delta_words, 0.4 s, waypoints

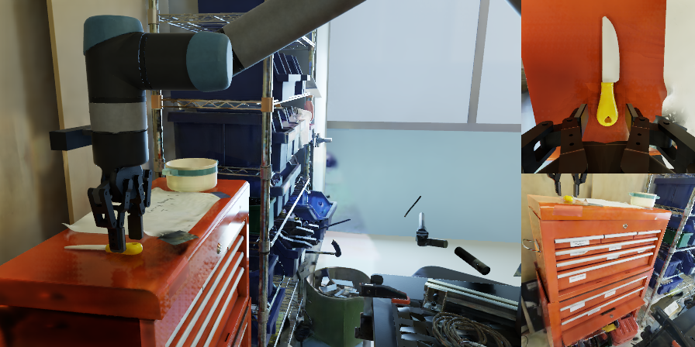R -198 226 591, 0 100 0, 22 0 98, 43. Camera 581, 0 22 98, 100 0 0

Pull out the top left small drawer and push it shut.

R right 86 up 21 near 6 tipaway 4 ccw 2 tipleft 22 close 43
